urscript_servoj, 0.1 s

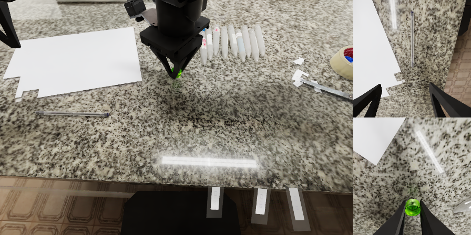R joints -107 10 104 -109 -117 -41 69, 465 28 28, 0 0 -100, 79 -62 0, 21. L joints 136 -63 -122 121 109 -41 -88, 388 265 119, 1 0 -100, -100 3 -1, 69. Torso joints 100. Base. Camera 220 27 258, 50 0 -87, 1 -100 1
servoj([-1.8686, 0.1776, 1.8111, -1.9002, -2.0372, -0.7211, 1.2121]) # right
rq_move(203) # right
servoj([2.3681, -1.1072, -2.1377, 2.1071, 1.9028, -0.7075, -1.5351]) # left
rq_move(78) # left
set_torso([0.100])
set_base([0.000, 0.000, 0.0000])

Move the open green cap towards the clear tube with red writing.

servoj([-1.8607, 0.1776, 1.8123, -1.9007, -2.0344, -0.7232, 1.2065]) # right
rq_move(255) # right
set_base([0.000, 0.000, 0.0003])
